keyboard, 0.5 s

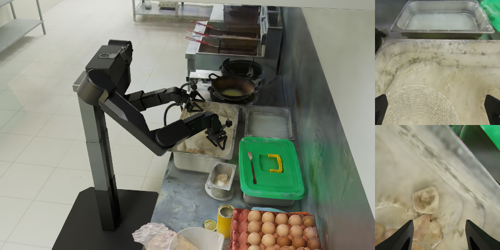R 163 1146 1482, 30 95 -9, 51 -24 -83, 53. L 84 1082 1778, 92 37 -12, -13 2 -99, 99. Camera 1284, 0 56 83, 100 0 0

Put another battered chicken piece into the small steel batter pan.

R> a1 f32
